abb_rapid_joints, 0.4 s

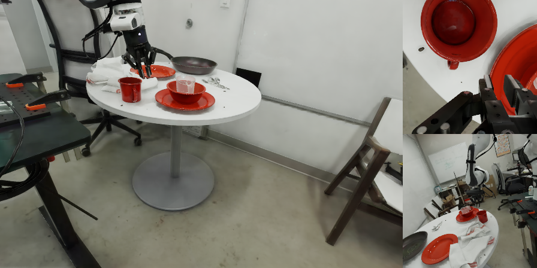R joints 5 22 -13 -143 46 176 48, 481 -134 119, 21 -5 -98, 96 -18 22, 20. Camera 22 -762 341, 69 50 -52, 64 -76 11
MoveAbsJ [4.6,21.7,-12.6,-143.1,46.4,176.2,47.9], vmax, fine, tool0;
g_MoveTo 20.2;

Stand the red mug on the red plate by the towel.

MoveAbsJ [27.5,16.3,-28.7,-151.5,31.2,166.9,70.1], vmax, fine, tool0;
g_MoveTo 20.5;
